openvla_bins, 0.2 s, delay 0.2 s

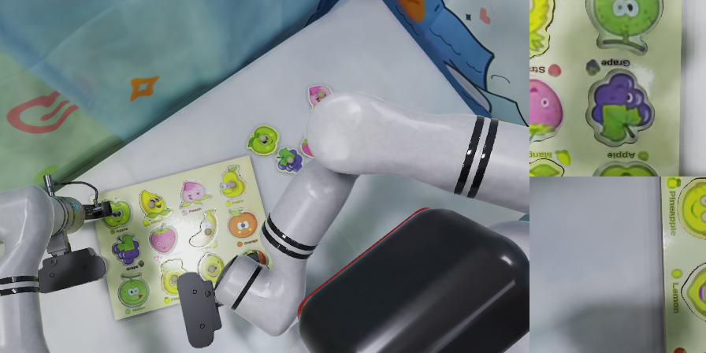R -13 177 833, 0 17 99, -26 -95 16, 13. L -300 67 850, -3 6 100, -97 24 -4, 15. Camera 864, 0 -17 -99

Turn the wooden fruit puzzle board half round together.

128 128 127 128 128 128 0 128 128 127 128 128 128 0
